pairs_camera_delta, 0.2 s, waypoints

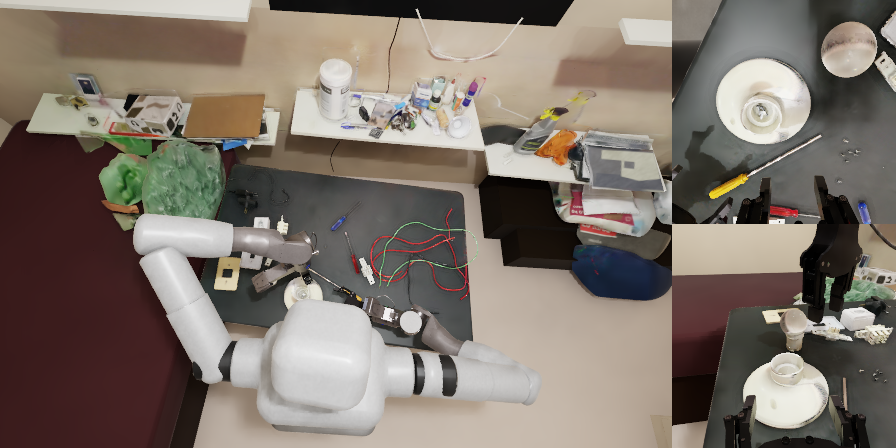R -8 258 1121, -94 -19 29, 29 -89 35, 70. L -104 164 1098, -2 37 93, -48 -82 31, 41. Camera 1238, 2 -36 -93

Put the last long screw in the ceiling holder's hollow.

done
